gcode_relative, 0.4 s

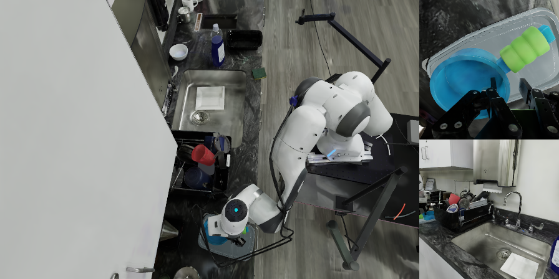R 410 555 198, 7 14 -99, -88 47 0, 40. Camera 352 660 1324, 19 -42 -88, -97 -24 -10

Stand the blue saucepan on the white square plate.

G91 G1 X-0.3 Y-0.2 Z0.0 A0.0 B0.1 C0.0 S0.4
